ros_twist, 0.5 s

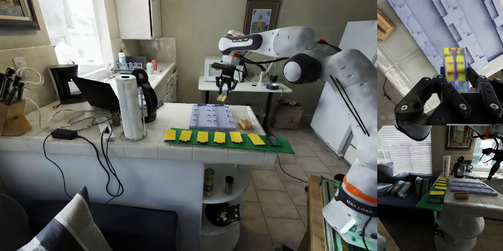R 666 -336 122, 4 12 -99, 100 -7 3, 48. Camera 225 698 460, 50 -74 -45, -83 -56 1

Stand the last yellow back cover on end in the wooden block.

twist: {linear: {x: -0.030, y: 0.038, z: 0.014}, angular: {x: -0.30, y: -0.10, z: 0.66}}
gripper: {position: 0.008}
